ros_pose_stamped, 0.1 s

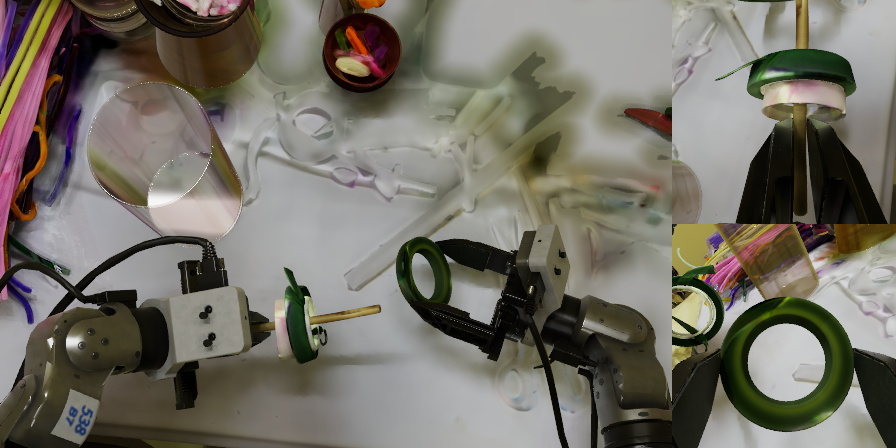R 245 -92 83, 33 94 -13, 78 -35 -52, 71. L 193 66 124, 12 -74 -66, -99 -17 2, 7. Camera 166 15 864, 16 -2 -99, 2 -100 2
right_pose: {position: {x: 0.2454, y: -0.0921, z: 0.0826}, orientation: {x: -0.709, y: -0.253, z: -0.412, w: 0.513}}
right_gripper: {position: 0.0710}
left_pose: {position: {x: 0.1928, y: 0.0664, z: 0.1243}, orientation: {x: 0.700, y: -0.584, z: 0.309, w: 0.270}}
left_gripper: {position: 0.0071}

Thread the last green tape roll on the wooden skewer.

right_pose: {position: {x: 0.2254, y: -0.0799, z: 0.1229}, orientation: {x: -0.630, y: -0.179, z: -0.441, w: 0.614}}
right_gripper: {position: 0.0304}
left_pose: {position: {x: 0.1928, y: 0.0664, z: 0.1242}, orientation: {x: 0.700, y: -0.584, z: 0.308, w: 0.270}}
left_gripper: {position: 0.0000}
